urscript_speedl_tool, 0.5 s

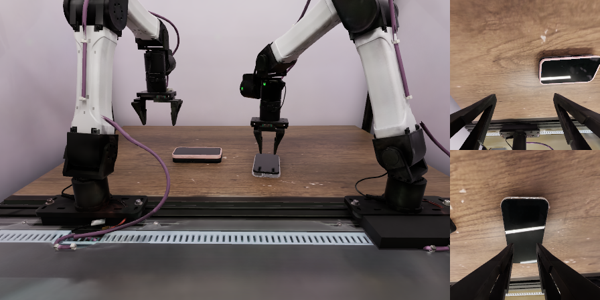R 123 251 746, -1 100 -2, 99 1 -17, 33. L -203 181 814, -1 100 -1, 100 1 -9, 87. Camera 303, 0 32 95, 100 0 0

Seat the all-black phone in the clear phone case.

speedl(in_tool([-0.001, 0.000, 0.000, 0.00, 0.00, 0.00]), a=5) # right
rq_move(164) # right
speedl(in_tool([0.000, 0.000, 0.000, 0.00, 0.00, 0.00]), a=5) # left
rq_move(0) # left
